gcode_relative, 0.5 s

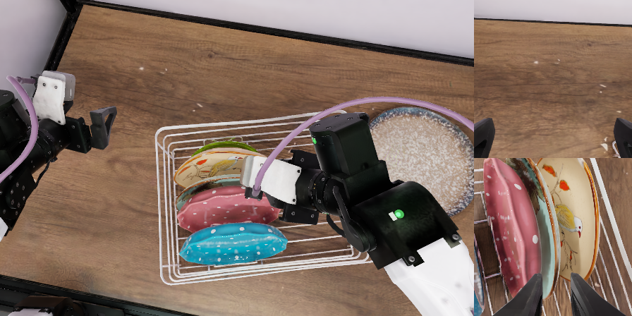R 296 -25 215, 20 59 -78, 97 -1 25, 20. L 383 321 188, 82 -14 -55, -9 -99 11, 88. Camera 151 1 758, 31 6 -95, 18 -98 0

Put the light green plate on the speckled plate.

T1 G91 G1 X4.0 Y13.5 Z-19.0 A0.0 B0.0 C0.0 S19.2
